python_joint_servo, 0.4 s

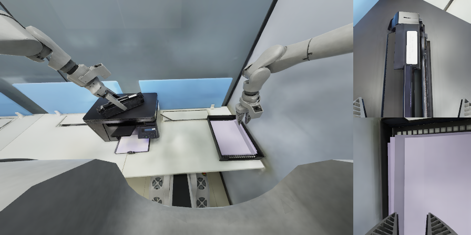R joints 54 -52 -150 -98 -26 47 54, 306 -409 182, 1 -30 -95, -1 95 -30, 34. L joints -79 85 151 -106 -46 45 -55, 358 360 302, 25 -34 -90, -80 -60 0, 119. Base. Head 0 47. Camera -115 25 678, 68 0 -73, 0 -100 0
right.servo_j([0.937, -0.902, -2.617, -1.711, -0.451, 0.821, 0.949])
right.gripper.move(0.034)
left.servo_j([-1.378, 1.486, 2.644, -1.848, -0.796, 0.792, -0.956])
left.gripper.move(0.119)
base.move(0.000, 0.000, 0.000)
head.move(0.001, 0.823)

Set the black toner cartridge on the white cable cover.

right.gripper.move(0.036)
left.servo_j([-1.399, 1.454, 2.692, -1.818, -0.836, 0.733, -0.928])
head.move(0.001, 0.821)
